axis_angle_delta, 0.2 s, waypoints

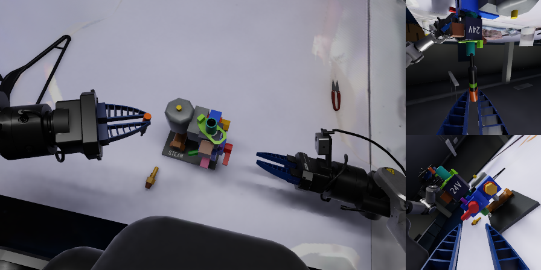R 345 -115 125, 8 100 4, 70 -3 -71, 39. L 313 138 313, 41 -89 -18, 90 43 -3, 12. Camera 127 -17 776, 36 8 -93, 22 -98 0

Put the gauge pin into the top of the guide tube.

right position: 0.0 0.0 0.0; gripper: 4.0
left position: 0.5 -2.1 1.0; rotation: -0.80 -0.58 -0.18 2.5; gripper: 0.0
